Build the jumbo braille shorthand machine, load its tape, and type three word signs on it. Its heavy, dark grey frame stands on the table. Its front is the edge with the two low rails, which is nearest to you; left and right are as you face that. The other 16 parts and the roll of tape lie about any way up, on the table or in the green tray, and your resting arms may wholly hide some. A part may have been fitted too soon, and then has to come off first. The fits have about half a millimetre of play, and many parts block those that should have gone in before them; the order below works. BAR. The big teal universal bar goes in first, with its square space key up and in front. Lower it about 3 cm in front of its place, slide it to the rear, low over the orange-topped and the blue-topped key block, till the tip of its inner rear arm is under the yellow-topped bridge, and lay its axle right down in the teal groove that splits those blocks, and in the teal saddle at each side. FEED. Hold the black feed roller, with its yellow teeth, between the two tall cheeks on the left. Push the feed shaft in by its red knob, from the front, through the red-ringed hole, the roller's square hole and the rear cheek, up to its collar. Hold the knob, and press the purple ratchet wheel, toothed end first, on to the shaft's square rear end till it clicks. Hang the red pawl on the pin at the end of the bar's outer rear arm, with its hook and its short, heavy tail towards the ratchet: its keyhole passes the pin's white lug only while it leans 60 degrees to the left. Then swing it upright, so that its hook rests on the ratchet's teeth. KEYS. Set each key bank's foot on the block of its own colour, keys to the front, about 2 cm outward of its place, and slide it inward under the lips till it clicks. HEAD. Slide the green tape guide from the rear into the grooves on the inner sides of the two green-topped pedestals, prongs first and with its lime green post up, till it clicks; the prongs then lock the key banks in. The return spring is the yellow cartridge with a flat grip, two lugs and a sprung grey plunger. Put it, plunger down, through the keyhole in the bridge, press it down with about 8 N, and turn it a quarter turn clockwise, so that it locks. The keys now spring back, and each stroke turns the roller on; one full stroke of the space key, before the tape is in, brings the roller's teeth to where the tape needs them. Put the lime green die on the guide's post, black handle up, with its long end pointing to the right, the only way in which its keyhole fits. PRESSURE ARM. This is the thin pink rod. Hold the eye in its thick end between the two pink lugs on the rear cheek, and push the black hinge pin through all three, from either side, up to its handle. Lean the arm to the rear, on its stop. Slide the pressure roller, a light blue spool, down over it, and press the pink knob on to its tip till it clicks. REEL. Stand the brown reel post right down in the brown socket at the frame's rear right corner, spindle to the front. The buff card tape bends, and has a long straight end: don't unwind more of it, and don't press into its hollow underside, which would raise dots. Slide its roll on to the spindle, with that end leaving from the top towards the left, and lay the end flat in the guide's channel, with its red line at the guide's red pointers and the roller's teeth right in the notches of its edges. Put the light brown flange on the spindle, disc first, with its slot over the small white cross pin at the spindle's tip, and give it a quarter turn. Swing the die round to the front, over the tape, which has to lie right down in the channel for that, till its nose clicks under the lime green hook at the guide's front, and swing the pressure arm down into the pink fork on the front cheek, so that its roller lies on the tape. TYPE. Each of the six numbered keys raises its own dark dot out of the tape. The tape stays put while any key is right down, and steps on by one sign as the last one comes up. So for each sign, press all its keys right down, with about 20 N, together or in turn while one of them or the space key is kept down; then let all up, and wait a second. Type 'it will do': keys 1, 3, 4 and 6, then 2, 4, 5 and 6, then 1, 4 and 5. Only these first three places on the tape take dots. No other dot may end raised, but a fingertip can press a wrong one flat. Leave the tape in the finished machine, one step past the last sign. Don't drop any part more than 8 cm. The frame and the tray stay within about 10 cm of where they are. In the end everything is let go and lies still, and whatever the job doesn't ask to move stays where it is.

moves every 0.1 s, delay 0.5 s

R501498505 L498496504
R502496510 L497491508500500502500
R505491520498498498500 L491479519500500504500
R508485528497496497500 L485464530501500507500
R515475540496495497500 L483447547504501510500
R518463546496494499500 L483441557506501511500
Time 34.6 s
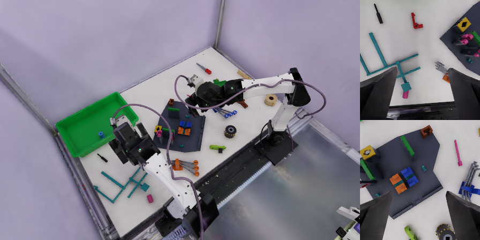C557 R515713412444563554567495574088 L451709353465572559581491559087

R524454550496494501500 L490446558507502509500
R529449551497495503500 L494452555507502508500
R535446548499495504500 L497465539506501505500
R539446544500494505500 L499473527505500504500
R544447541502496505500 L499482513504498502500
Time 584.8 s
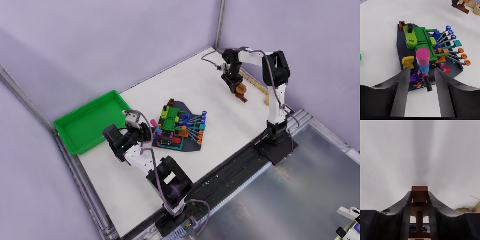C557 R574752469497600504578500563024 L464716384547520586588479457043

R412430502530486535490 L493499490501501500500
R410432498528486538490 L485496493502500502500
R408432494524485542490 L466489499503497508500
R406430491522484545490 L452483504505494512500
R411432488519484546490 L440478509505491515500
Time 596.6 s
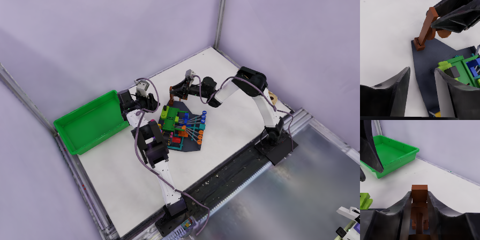C557 R485729451402486517518499598024 L467733433555532577584476451043

hold
R499500500500500500490
R499501499
R498500498499499501490
R499500498499499500490
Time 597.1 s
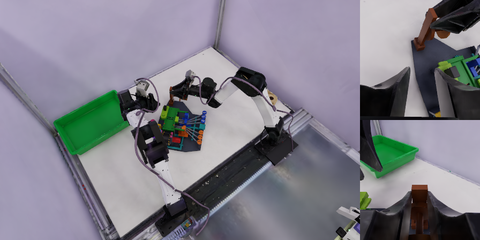C557 R486730451403486518518499598024 L467733433555532577584476451043

R499500497499498499490
R501500500499499499490
R502501502499500498490
R501501503
R501501503500501498490
R501501502499500499490
R501501501
R500502500
R499502499
R499505499
R499508500
R499508500
R499508500
R499508500
R499508500
R499508500
R499508500
R499507500
R499508500
R499508500
R499508500
R499508500
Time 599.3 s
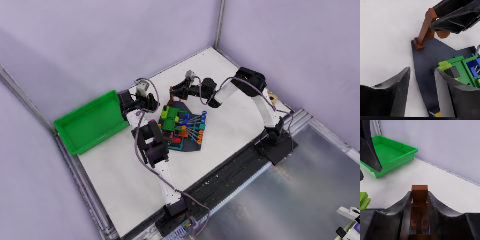C557 R486730451403485518519498598024 L467733433555532577584476451043

R499507500
R499508500
R500505501500500499490
R501501502500500500490
R501504502
R501506501
R501506502
R501505502
R500505502
R500505502
R500505502
R500506502
R500505502
R500505502
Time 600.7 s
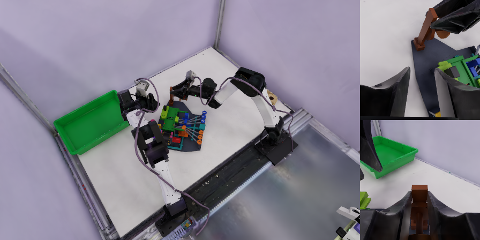C557 R486730451403484518518498598024 L467733433555532577584476451043

R500505502
R500506502
R500505502
R500505502
R500505502
R500503500
R500500498500499499490
R500501497
R500501497
R500501497500498498490
R500502496
R500503497
R499504499500499499490
R499505499
R499506500499500499490
R499507500
R499509500
R499508500
R499508500
R499509500
R499508500
R499508500
R499508500
R499508500
R499508500
R499508500
R499508500
R499508500
R499508500
R499508500
R501503501500500500490
R504498501
R504498501
R504499500500500501490
R504499500
R505498501
R505499500
R505498500500500502490
R505499500
R505499501
R505499501
R505499501499500502490
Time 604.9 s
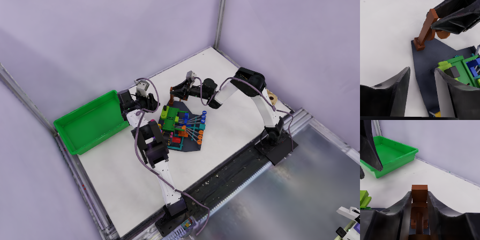C557 R486730451403484518518498598024 L467733433555532577584476451043

R504500501
R503501502
R501502501
R499503500499499500490
R498503500
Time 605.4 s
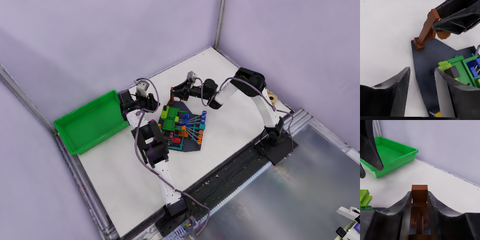C557 R487730450403483518519497598024 L467733433555532577584476451043

R497503501499499499490
R496504502498499498490
R495505502
R495505502
R495504502
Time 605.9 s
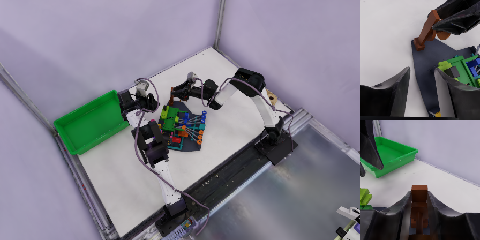C557 R487731450403483518519497598024 L467733433555532577584476451043

R495503502
R495503502
R496503502
R496503502
R496503501
R497502501
hold
R500494500
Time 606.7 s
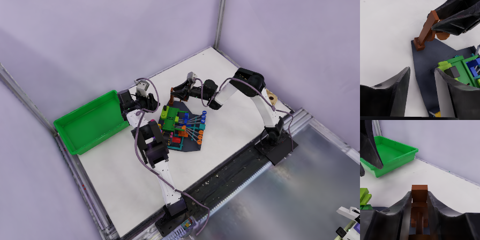C557 R487731450403483518519497598024 L467733433555532577584476451043

R501492500
R501491500
R501492500
R500497500501500501490
R499503500500500500490
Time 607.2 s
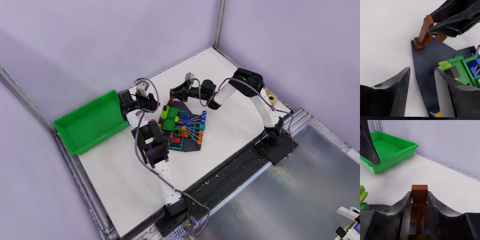C557 R486734451402487518518498598024 L467733433555532577584476451043

R499503500
R499502500
R499503500
R500502500
R499502500
R499502500
R499502500
R500502500
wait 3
R501499502500501500517
R501499503500501500517
R506498502500501500516
R510500500
R521501497
R531500495498500497500
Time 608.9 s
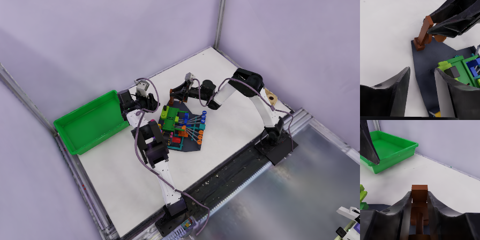C557 R485735451402487518518499598024 L467733433555532577584476451043

R534497496497500497500
R530486499497499499500
R528480505494499500500
R529483505490497500500
R535486505484496498500
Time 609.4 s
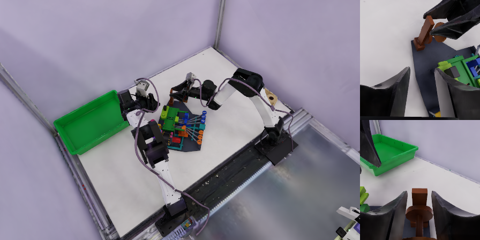C557 R487734450403486518518498598039 L467733433555532577584476451043

R539488504478494497500
R549488496465489495500
R556488488454484494500
R564486491452486495500
R567485496454489496500
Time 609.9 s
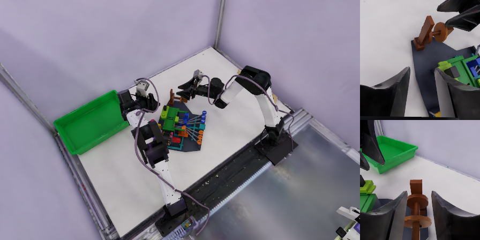C557 R495730451403485518518501598039 L467733433555532577584476451043

R552495494452488496506
R536505489450484497506
R514519485446478496507
R497526482444473496500
R482540488449474495500
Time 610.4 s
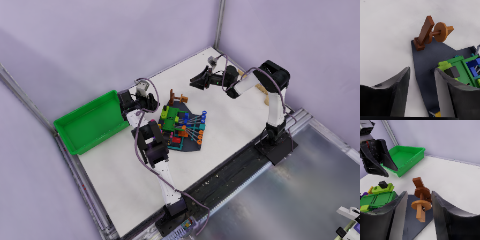C557 R515717457402487514509535593039 L467733433555532577584476451043

R475549491456476495500
R476550489465479495500
R478545485472481495500
R485534484478485496505
R490526487482488496505
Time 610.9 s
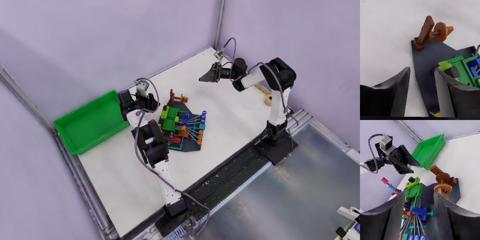C557 R524716458400491501493577564047 L467733433555532577584476451043

R494522489485490496500
R495523490486491496500
R496522490487492495500
R497521490488493495500
R498519490489494495500
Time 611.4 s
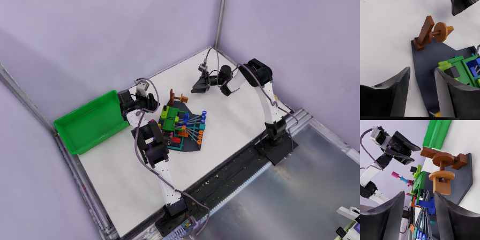C557 R514734457402492481487595528049 L467733433555532577584476451043

R498517491490495495500
R498517493491496495500
R499516493492496495500
R499515494492497496500
R499514494493497496500
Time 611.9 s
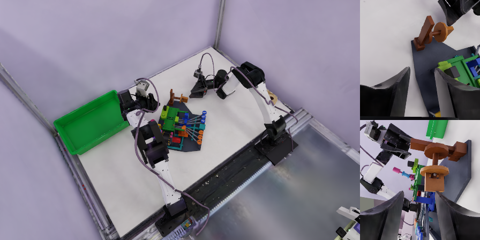C557 R512741454404491472486598515051 L467733433555532577584476451043

R500514495493498496500
R500513495493498495500
R500510496494498496500
R500509497495499496500
R500509497495499496500
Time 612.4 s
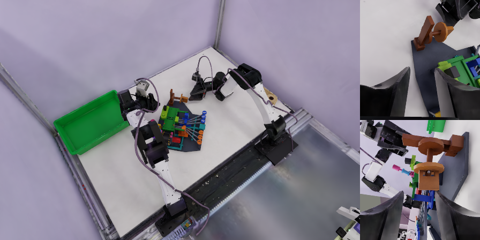C557 R511744453406491469487599510051 L467733433555532577584476451043

R500509497495499496500
R500509497495499496500
R500509497495499496500
R500508498496500496500
R500506499496500497500
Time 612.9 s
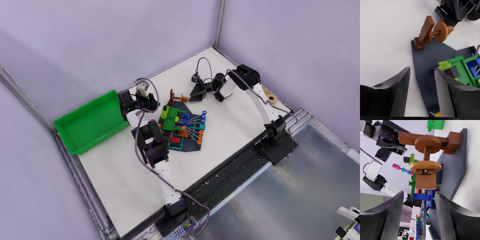C557 R511745452406490467487599507051 L467733433555532577584476451043

R501504499498500498500
R501503499
R501502499
hold
hold
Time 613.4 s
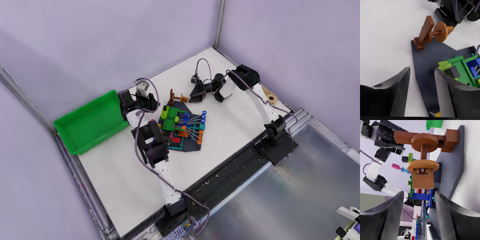C557 R511747452406491467489599505051 L467733433555532577584476451043

hold
hold
hold
R498498500500500499500
R496498500500501498500
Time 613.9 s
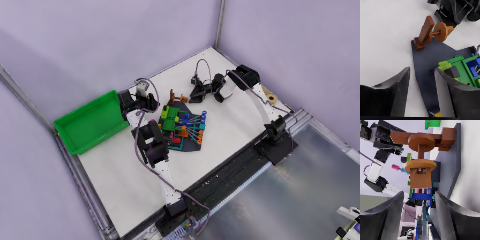C557 R511748451406492467491600502051 L467733433555532577584476451043

R494497499499501496500
R492494498499501495500
R489491499500501496500
R487490498500501496500
R485489499
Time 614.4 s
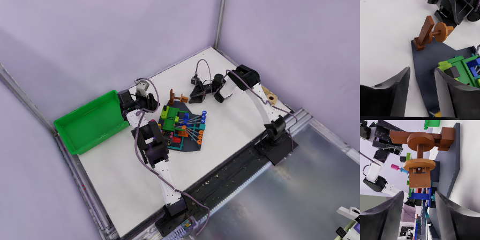C557 R511748451406493467491600503051 L467733433555532577584476451043

R483488500
R484488501
R483488501502503501500
R486488503502503501500
R488488504502503501500
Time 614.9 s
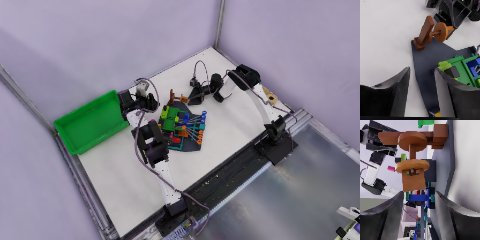C557 R509750449406498466498600500051 L467733433555532577584476451043

R490489505501503501500
R491489506
R491489506501503501500
R491489506
R492489506
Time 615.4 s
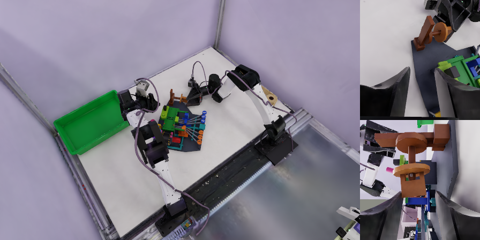C557 R506750448406499465498600500052 L467733433555532577584476451043

R495490505
R498490505
R500491503
R501492502503499502500
R502493501503498502500
R502495500502498502500
